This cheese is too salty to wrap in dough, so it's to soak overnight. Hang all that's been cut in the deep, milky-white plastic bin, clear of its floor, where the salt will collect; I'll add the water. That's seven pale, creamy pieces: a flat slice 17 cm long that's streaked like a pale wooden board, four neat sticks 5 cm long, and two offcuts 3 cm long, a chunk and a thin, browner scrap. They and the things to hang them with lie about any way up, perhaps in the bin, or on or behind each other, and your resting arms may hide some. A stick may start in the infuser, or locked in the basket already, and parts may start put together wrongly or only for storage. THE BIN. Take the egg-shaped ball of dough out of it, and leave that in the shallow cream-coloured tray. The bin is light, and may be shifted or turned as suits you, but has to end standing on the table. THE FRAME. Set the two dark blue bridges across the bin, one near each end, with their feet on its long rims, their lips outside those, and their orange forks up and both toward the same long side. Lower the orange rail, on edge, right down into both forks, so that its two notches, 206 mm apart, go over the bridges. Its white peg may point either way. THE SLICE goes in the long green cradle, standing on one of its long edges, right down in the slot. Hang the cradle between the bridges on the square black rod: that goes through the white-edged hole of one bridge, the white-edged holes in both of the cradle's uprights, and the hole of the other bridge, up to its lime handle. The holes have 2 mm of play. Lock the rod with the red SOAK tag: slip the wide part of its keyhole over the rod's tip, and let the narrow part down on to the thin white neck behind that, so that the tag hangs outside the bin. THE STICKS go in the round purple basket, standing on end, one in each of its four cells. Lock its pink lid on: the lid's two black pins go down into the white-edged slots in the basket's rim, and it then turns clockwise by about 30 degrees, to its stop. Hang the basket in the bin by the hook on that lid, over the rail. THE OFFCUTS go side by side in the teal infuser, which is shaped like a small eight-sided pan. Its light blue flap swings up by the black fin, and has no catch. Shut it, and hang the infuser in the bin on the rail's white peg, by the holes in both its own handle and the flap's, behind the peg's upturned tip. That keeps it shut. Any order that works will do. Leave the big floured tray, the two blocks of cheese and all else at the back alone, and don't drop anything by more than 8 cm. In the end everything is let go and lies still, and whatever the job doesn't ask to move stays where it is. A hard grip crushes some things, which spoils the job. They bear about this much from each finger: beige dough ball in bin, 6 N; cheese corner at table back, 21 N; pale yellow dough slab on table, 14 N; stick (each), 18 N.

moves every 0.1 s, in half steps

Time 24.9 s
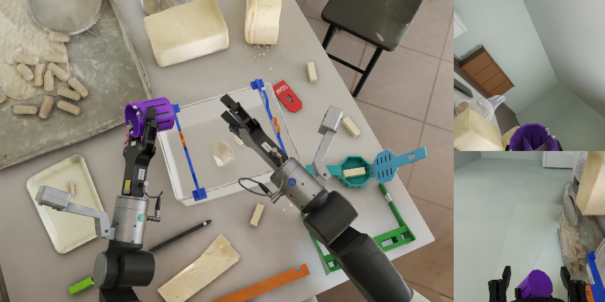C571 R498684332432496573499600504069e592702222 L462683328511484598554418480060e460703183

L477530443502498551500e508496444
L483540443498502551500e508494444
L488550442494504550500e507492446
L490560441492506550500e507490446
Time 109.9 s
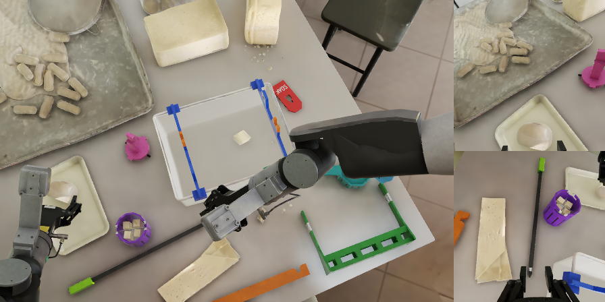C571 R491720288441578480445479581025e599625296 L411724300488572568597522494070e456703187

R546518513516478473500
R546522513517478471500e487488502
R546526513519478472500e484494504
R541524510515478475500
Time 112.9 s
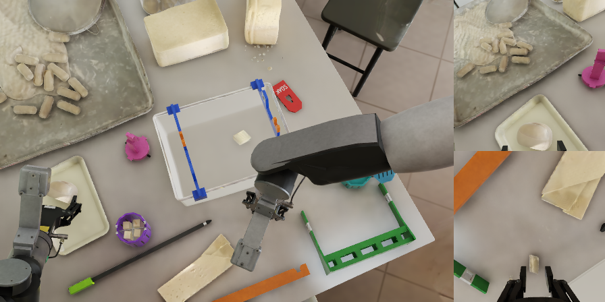C571 R518736294498600496409500542025e586624300 L411724300488572568597522494070e456703187

R502520501
R502518501e502522501
R502516501e504524501
R500516500
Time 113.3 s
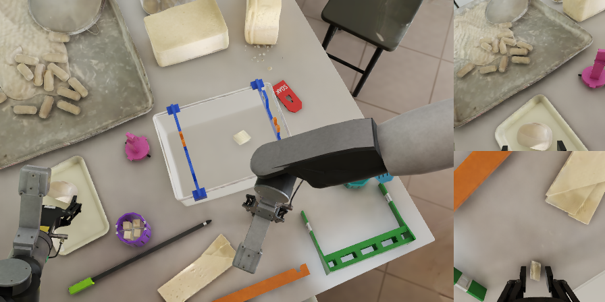C571 R518740294498600496408500540025e585627300 L411724300488572568597522494070e456703187

R501516502
R499512504
R499508502
R501504502
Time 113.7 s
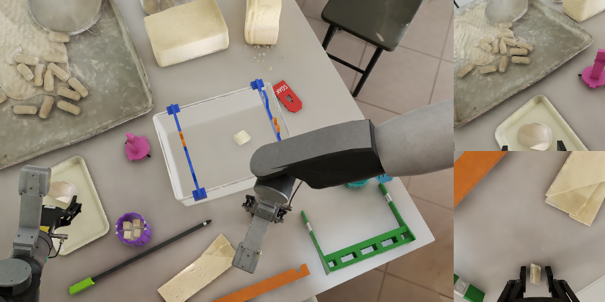C571 R518741294498600496409500541025e585629300 L411724300488572568597522494070e456703187

hold
hold
R501502502502500499495
R501502502502500499495
R500500500500500500492
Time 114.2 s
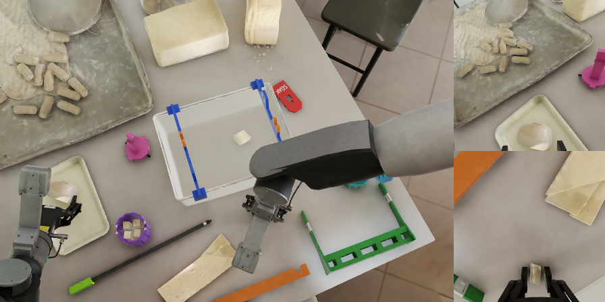C571 R518742294498600497409500540021e585629300 L411724300488572568597522494070e456703187

R500500500500500500492
R500500500500500500492
R500500500500500500493
R500500500500500500494
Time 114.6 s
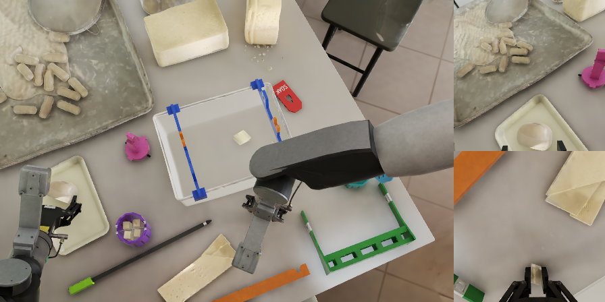C571 R518742294498600497409500540013e585629300 L411724300488572568597522494070e456703187

hold
hold
hold
R500500500500500500506
hold
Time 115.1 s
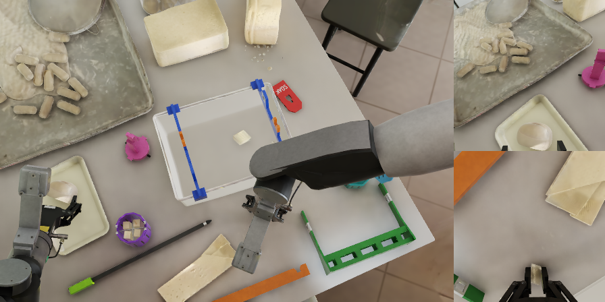C571 R518742294498600497409500540013e585628300 L411724300488572568597522494070e456703187

hold
hold
R508470500500504500500
R518440501500510500500
R541450503501524502500
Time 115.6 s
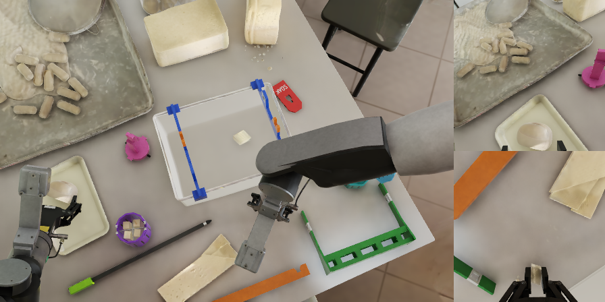C571 R522736294499600497411500546013e590626299 L411724300488572568597522494070e456703187

R557476504501534502500
R573494498500538500500
R573496498500540500500
R573498500500540500500e586520460
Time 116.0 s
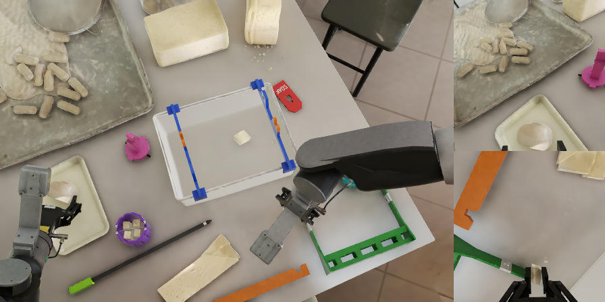C571 R535734294498600498426500568013e605626293 L411724300488572568597522494070e456703187

R571498506500540500500e584522454
R566498511498540501500
R561496520498540501500
R559496534499540502500
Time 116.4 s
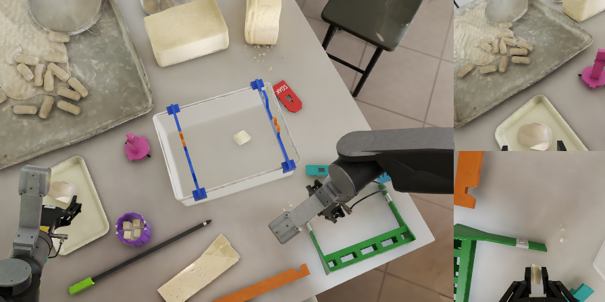C571 R548733297497600498448500585013e619629285 L411724300488572568597522494070e456703187

R559496542502540501500
R555496553502540501500
R550498558500538500500
R531496542500524500500
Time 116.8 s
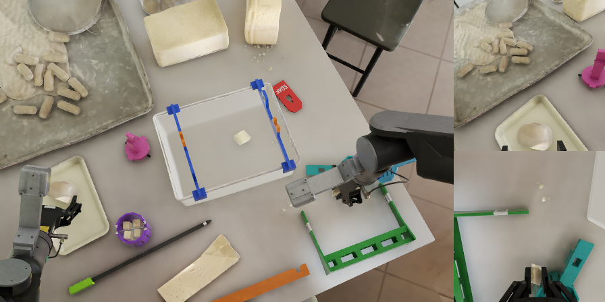C571 R559733306497600499471500596013e626630278 L411724300488572568597522494070e456703187

R528496541502522501500
R527496543502526501500
R530496546502526501500
R517498526500514500500
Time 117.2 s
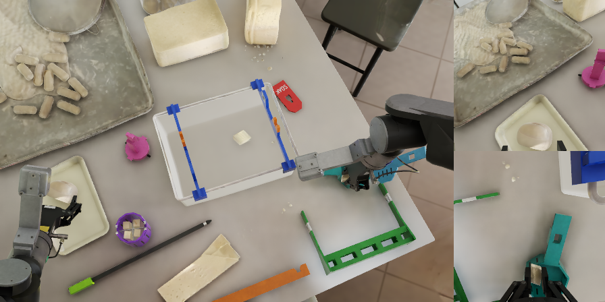C571 R564733313496600500486500599013e628630277 L411724300488572568597522494070e456703187

R515498521500512500500
R515498521500512500500
R516498523500512500500
R513500518500510500500
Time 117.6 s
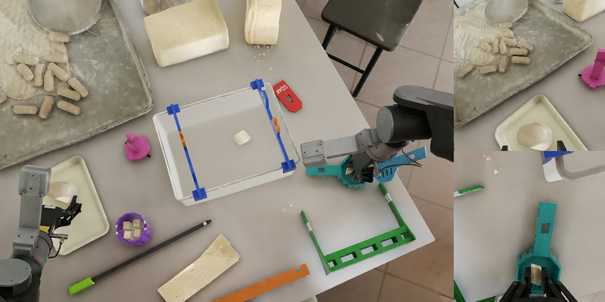C571 R567732317496600500494500600013e628630276 L411724300488572568597522494070e456703187

R510500515500508500500
R509498513500508500500
R509498513500508500500
R508498515502508501500
